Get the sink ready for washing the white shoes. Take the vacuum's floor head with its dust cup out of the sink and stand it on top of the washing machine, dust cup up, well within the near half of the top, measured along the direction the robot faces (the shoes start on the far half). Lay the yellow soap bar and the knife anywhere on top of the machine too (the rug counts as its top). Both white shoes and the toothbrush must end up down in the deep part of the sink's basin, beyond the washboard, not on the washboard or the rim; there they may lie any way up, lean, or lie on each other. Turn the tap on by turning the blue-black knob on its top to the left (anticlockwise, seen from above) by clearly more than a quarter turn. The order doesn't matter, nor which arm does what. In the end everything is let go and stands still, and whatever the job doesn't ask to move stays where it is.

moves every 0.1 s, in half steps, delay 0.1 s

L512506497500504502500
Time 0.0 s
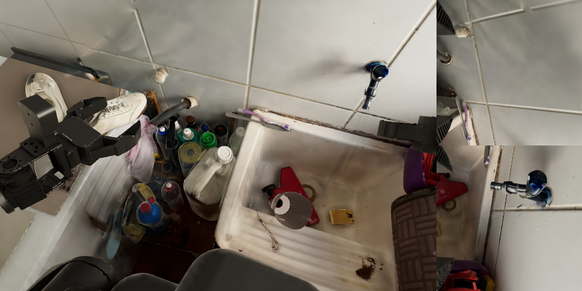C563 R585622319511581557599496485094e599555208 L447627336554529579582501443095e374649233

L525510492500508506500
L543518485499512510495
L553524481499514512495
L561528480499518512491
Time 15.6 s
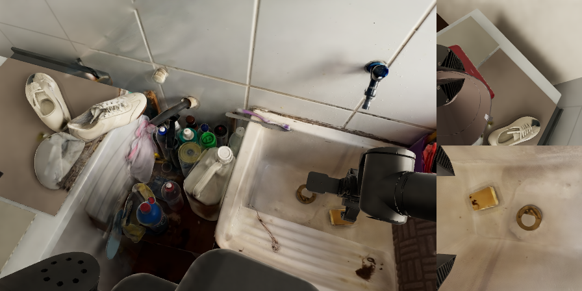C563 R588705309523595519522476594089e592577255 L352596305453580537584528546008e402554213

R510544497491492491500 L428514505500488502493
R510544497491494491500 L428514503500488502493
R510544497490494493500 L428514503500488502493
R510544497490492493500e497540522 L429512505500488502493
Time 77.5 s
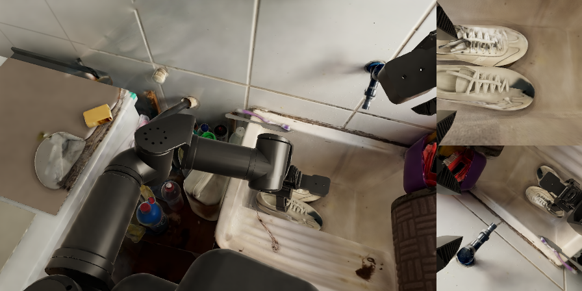C563 R578603327514595529462478590052e590552225 L551726319532595504471514405084e458635309

L470398524513508485487
L464398530515510483481
L458398531515510481486
L456398535517510481480
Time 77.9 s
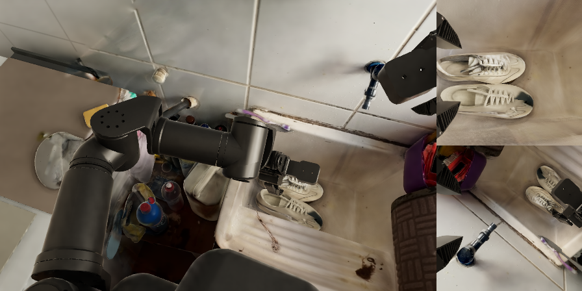C563 R578603327514595529462478590052e590552225 L543706326542590512468526409064e441626313

L458400533517510481486
L456404533517510483481
L452410535519510483486
L454430533519508485485
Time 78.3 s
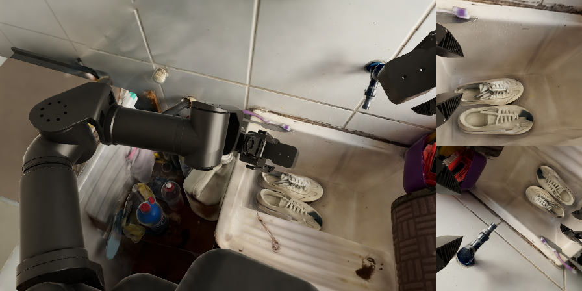C563 R578603327514595529462478590052e590552225 L533686335554582520468542415044e422617312

L454450531519506487490e424474471
L454470529519506487490
L450480535521504487494
L448498533521500489494
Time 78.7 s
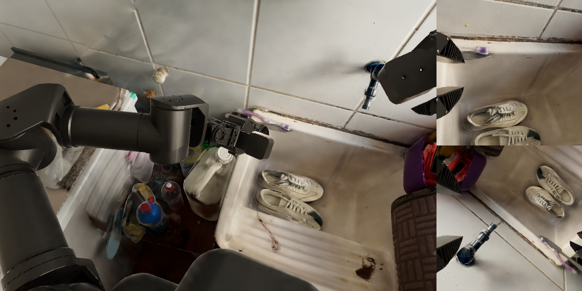C563 R578603327514595529462478590052e590552225 L524676344563572531470558425030e406613306

L450506533523500489500
L450520529523500489500
L450530531521498491500
L452536527519498491500
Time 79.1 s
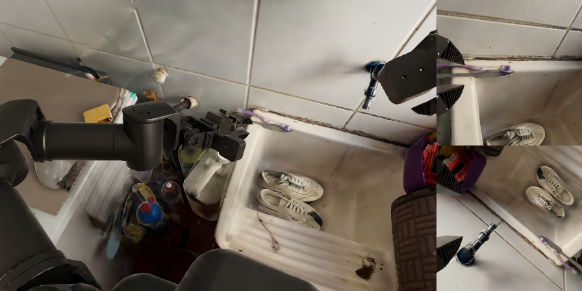C563 R578603327514595529462478590052e590552225 L513676353568559544476574437026e394616299

L456532527518498493500
L467528518510498497500
L477522513508498497500
L479516515510500495500
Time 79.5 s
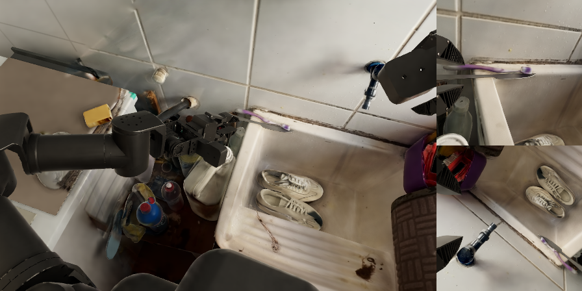C563 R578603327514595529462478590052e590552225 L506680359569550552481582446026e389620294

L479520511506500496500
L483518509504498498500
L490512505504500498500
L494508500
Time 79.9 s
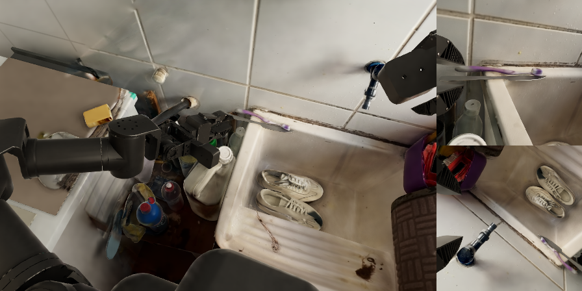C563 R578603327514595529462478590052e590552225 L502683362570545556484586452026e388621293

L494508502502500498500
L496508502
L492512501502500498500
L492508503
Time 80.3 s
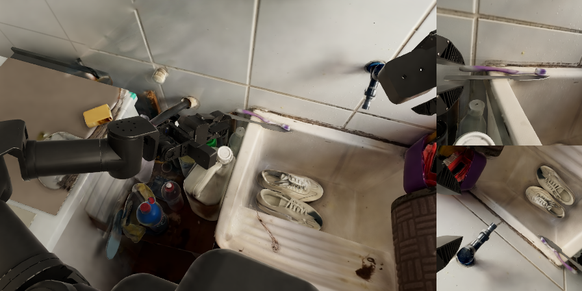C563 R578603327514595529462478590052e590552225 L500684363571542557485587454026e387622292

L492510503502500498500
L496506502
L500506496
L502502494
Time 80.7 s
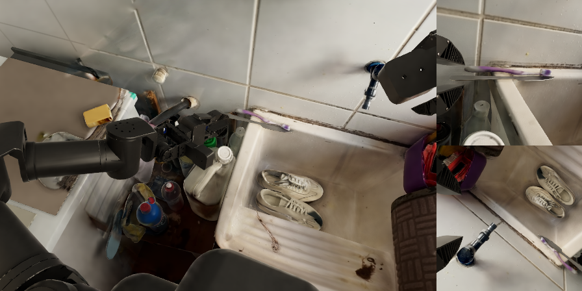C563 R578603327514595529462478590052e590552225 L499684364571540558486589456026e387622292

L502502494
L502502494
L504502494
L504502494
L502502496
L502502496
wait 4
L510506507
L519512515
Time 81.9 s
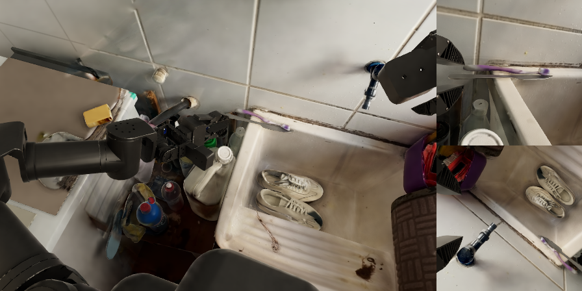C563 R578603327514595529462478590052e590552225 L500685364571540557486588455026e387623292

L523514522
L521512523
L519508521
L511504517
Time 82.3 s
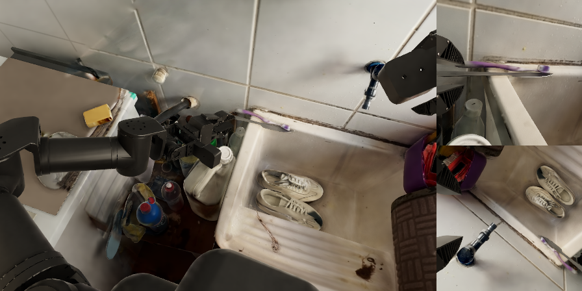C563 R578603327514595529462478590052e590552225 L504688366571541557486588455026e392624296

L509502515
L509502513
L509502513
L507502512
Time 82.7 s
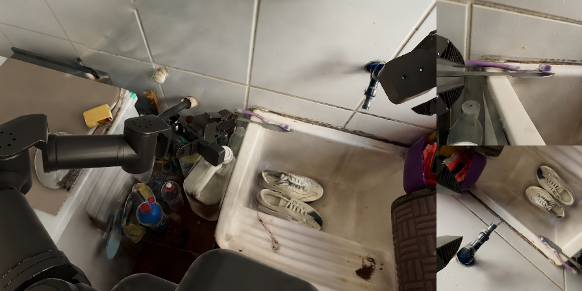C563 R578603327514595529462478590052e590552225 L506690368571541557486588455026e395625298

L507500510
L507498510
L507500510
L503498508502500500475
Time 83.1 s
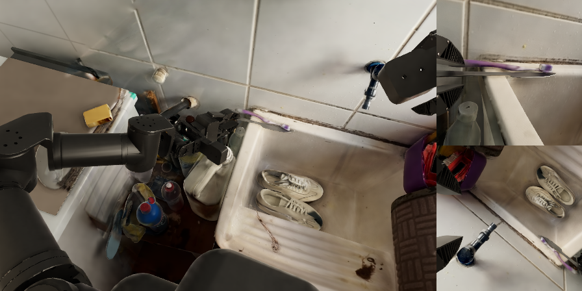C563 R578603327514595529462478590052e590552225 L508690370571541557486588455026e396625299

L502496506502500500475
L498496506500498500483
L498498504
L498498504
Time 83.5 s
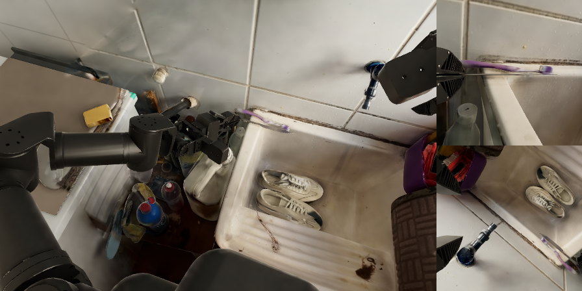C563 R578603327514595529462478590052e590552225 L508690370571541558486588455003e397625300

hold
hold
hold
hold
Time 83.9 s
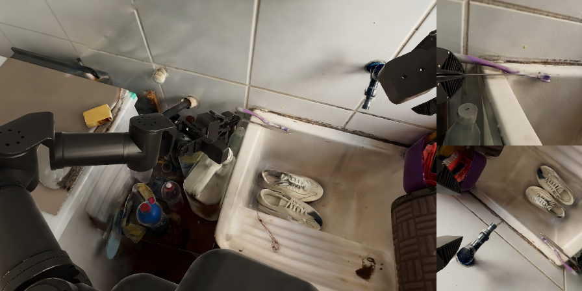C563 R578603327514595529462478590052e590552225 L508690370571541558486588455003e397625300

hold
hold
hold
hold
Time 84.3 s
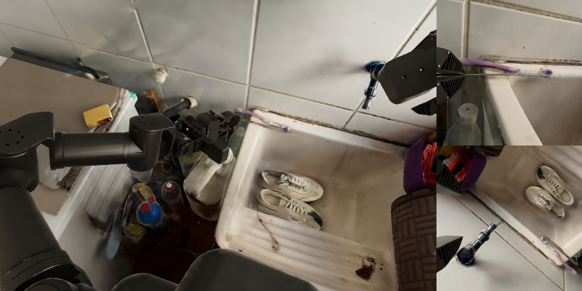C563 R578603327514595529462478590052e590552225 L508690370571541558486588455003e397625300

hold
L498492498
L494486494
L489470485
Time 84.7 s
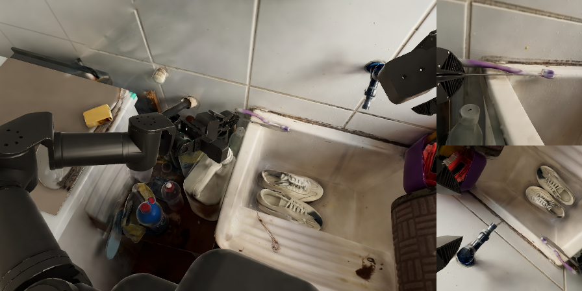C563 R578603327514595529462478590052e590552225 L507690371570541558486588455003e396625299

L483460481
L473454480
L465454480500498498498
L455460481496492498498
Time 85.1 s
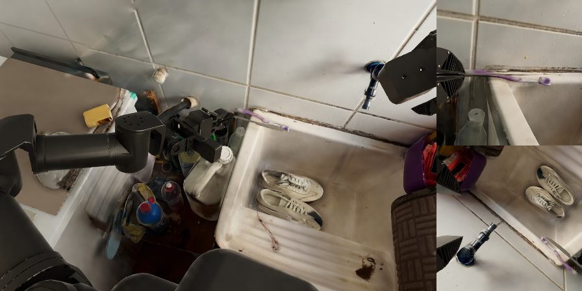C563 R578603327514595529462478590052e590552225 L502683368570541558486588454003e390622294

L451466481494490500498
R496504502500502500500 L445470482494490500498
R492508501500504502500 L441472484494488500498
R484518501502506504500 L439476486492486499498
